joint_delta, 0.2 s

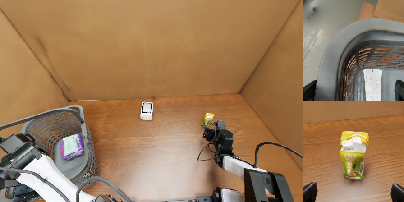R joints -11 77 19 33 1 1, 359 -326 133, 90 -20 -39, -21 -98 1, 80. L joints 56 73 86 -80 -34 -54, 68 509 309, -26 59 -77, 90 43 2, 78. Camera -40 59 851, 67 -2 -74, -5 -100 -2

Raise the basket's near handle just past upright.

R500500500500500500501 L507507600485558487501
